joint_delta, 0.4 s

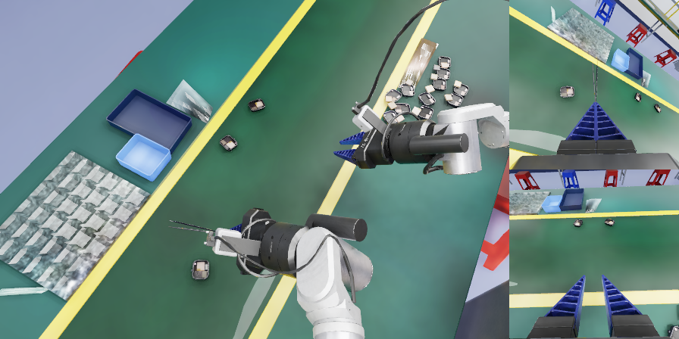R joints -13 -41 33 -122 3 65 -36, 438 -211 99, 79 0 -62, 0 -100 0, 34. L joints -53 44 -59 -99 11 65 -17, 549 127 136, 79 -1 -62, 31 -85 41, 2. Camera 343 367 925, 25 -44 -86, -87 -50 0

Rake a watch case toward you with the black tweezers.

R500500500500500500500501 L490412434521425554552498
